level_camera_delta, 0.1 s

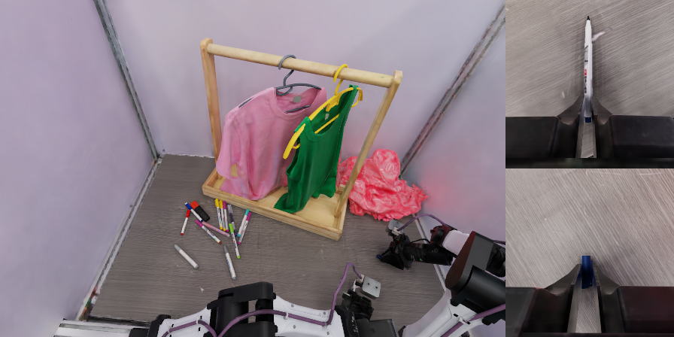R 466 843 379, -62 66 42, 58 3 81, 13. L 299 835 211, 38 64 67, 87 -2 -49, 9. Camera 864, 1 73 69, 100 -1 0

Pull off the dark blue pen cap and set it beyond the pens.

R506500507503502501487 L491509504501499504491
